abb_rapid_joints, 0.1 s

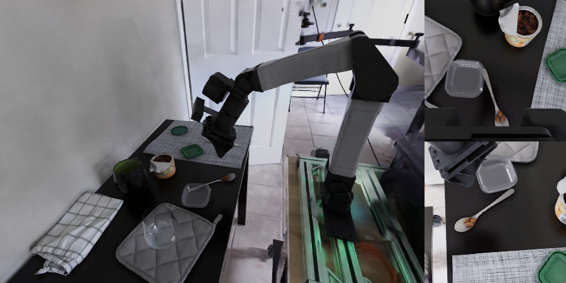R joints -8 90 70 -42 -8 -23, 348 -38 144, 48 8 -87, 28 -96 6, 24. Camera 189 495 544, 28 -79 -54, -95 -30 -5
MoveAbsJ [-7.6,89.6,70.1,-42.2,-8.4,-22.8], vmax, fine, tool0;
g_MoveTo 24.2;

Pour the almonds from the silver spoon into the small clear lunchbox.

MoveAbsJ [-7.0,103.8,77.2,-53.5,-7.6,-39.1], vmax, fine, tool0;
g_MoveTo 30.7;
